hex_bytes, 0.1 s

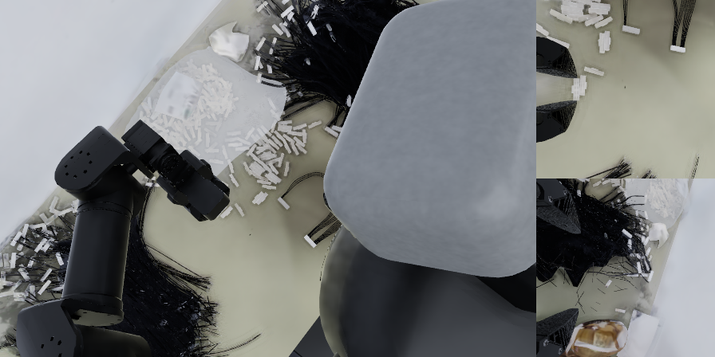R 256 693 515, -54 83 16, 29 0 96, 92. L -104 903 98, 31 91 -28, -67 0 -74, 28. Camera 937, 0 99 17, 100 0 0

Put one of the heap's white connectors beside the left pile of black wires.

80080080080080080000088383B82D8C47F7665CE6
